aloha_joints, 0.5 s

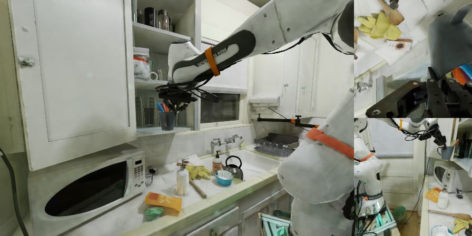R joints -42 -25 24 -126 -17 130 67, 504 -211 474, 29 -51 -81, 95 27 17, 8. Camera 207 454 516, 39 -91 -9, -92 -39 -1
[-0.737, -0.444, 0.412, -2.204, -0.296, 2.267, 1.167, 0.09]

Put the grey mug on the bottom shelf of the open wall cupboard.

[-0.816, -0.024, 0.471, -1.815, -0.477, 2.248, 1.223, 0.00]
